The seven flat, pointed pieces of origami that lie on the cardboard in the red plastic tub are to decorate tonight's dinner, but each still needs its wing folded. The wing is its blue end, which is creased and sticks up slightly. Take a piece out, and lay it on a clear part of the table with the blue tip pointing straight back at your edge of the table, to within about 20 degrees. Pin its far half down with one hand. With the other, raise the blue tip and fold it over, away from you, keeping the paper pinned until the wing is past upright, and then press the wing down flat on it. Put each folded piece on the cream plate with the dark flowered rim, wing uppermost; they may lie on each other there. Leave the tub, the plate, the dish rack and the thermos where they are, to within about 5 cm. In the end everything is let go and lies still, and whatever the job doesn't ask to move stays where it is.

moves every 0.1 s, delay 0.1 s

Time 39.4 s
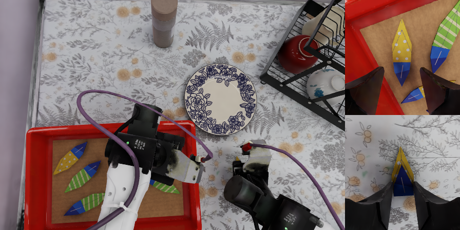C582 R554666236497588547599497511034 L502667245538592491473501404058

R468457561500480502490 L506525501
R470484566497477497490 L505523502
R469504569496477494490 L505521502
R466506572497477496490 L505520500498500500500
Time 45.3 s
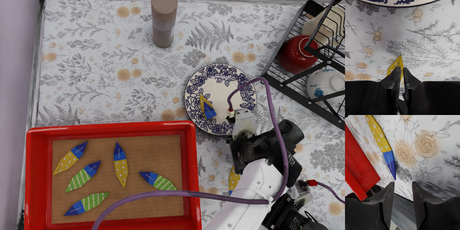C582 R561675209443570543557571459030 L553675243498600504597501526005

R484493511504503507500 L499505500494500500500
R489495509503503505500
R493497507503503504500 L501498504
R496497505502503503500 L501498505
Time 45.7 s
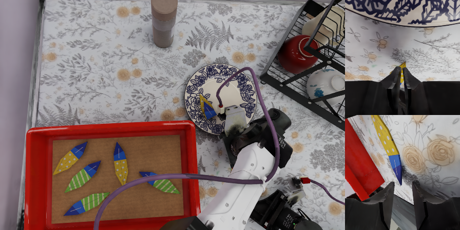C582 R558675210441568544554574460030 L553677242499600496596502527005

R498497504502502502500 L500498506503502501500
R499497503501502502500 L500499506503502501500
R499497503 L500499507503502501500
R499497503 L500499507503502501500
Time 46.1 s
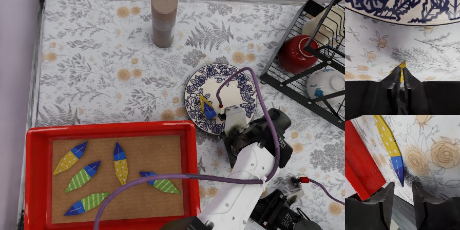C582 R558675210440567544553574460030 L553677242499600496596502527005

R500497503 L500499506
R500497503 L498499504
R500498502 L498500502
R500498502 L498500502
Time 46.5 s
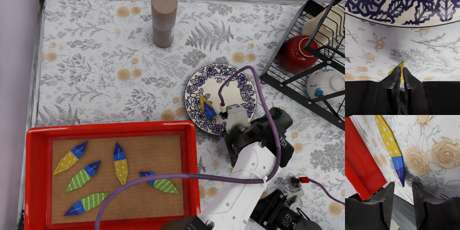C582 R558675211440566545553575460030 L553676243499600498597502526005

R500498502
hold
hold
hold
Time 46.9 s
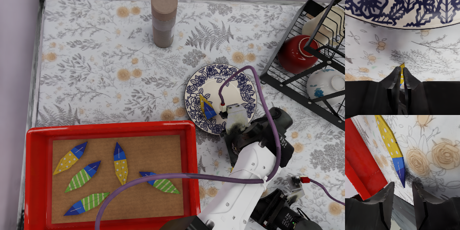C582 R558675211440566546552575459030 L553676243498600498597502525005

R503498501500503498500 L501497498500499500500
R506498502500506497500 L501494496
R502491496501506499500 L503491492500498499500
R496486489501504501500 L505488489
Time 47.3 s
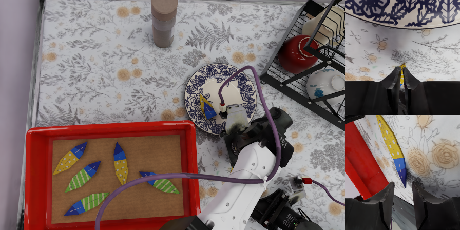C582 R559674211442565549550576458030 L553676243497600498597503525005

R492490485501502502500 L506491487501499498500
R492496485500501501500 L506493485501499497500
R498508491499501498500 L502497487501498498500
R503515495498501496500 L500500490501497498500
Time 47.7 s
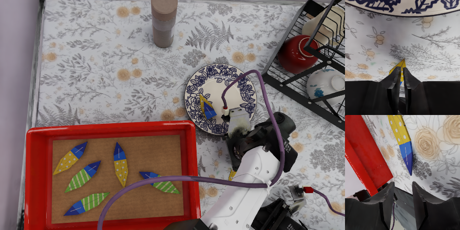C582 R556671206439563549548578460030 L553677239496600497597504523005

R505515499498501496500 L502498495501497497500
R504512499499501497500 L503496497502497497500
R501506499 L504494498502497497500
R500503500 L504493498502497497500
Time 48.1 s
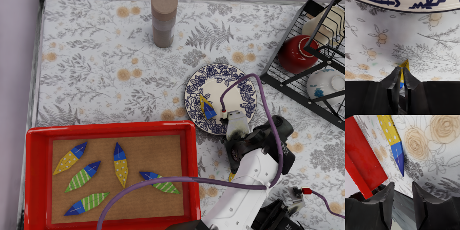C582 R557673206442565549549576458030 L553678238496600497597505524005

R500504499 L503493498502497497500
R501504499 L503493497502498497500
R501504498 L503493498501498497500
R501502499 L503495499
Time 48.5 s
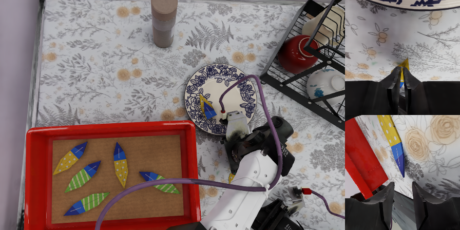C582 R557674206442565549550576458030 L553677238497600498597503525005

R501502499 L503498500
R501502500
L500501498
L499501499
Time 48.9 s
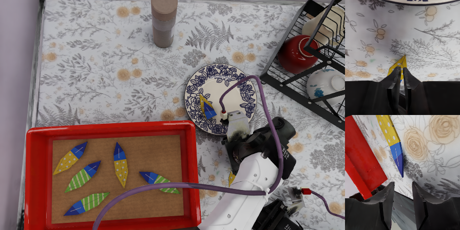C582 R557674206442565549550576458030 L554676238499600499596502526005

L499501499
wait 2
R499500501 L501505500
R497500502500500501500 L502508501501501500500
R496502504 L502512501
R495502506500501501500 L502516501
R494502505 L502518501
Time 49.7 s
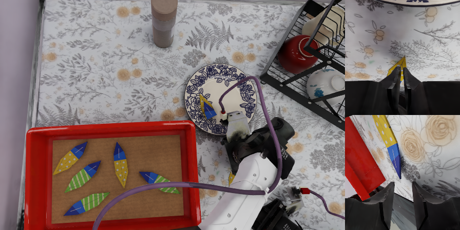C582 R556675206442565549550576458029 L554678238499600499596501526005

R495503502500499500500 L502520501
R496505506 L501522501
R497507510499499497500 L500524500499501502500
R500509512497499494500 L499523498498501503500
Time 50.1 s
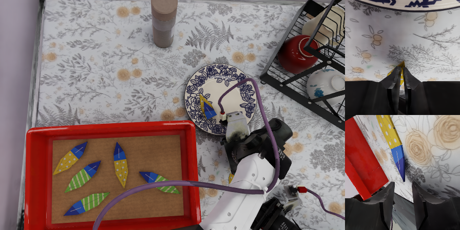C582 R554675208441563550547578458029 L554679238500600500596500526005

R503511511496498491500 L499524498498501503500
R504501509496497491500 L498524498498501503500
R504491507497497492500 L498524498498501503500
R500479513499498496500 L499524498498501503500
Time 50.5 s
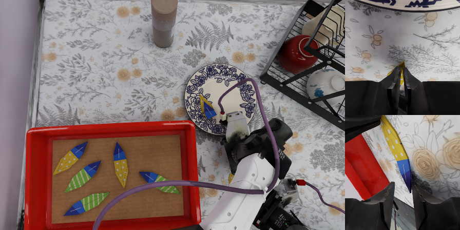C582 R555675213445567550550574455029 L554679238500600500596500526005

R495466520501499500500 L499524498498501503500
R491463532503502505500 L499524498498501503500
R489464540505504507500 L498524498498501503500
R493482536504504506491 L498524498498501503500
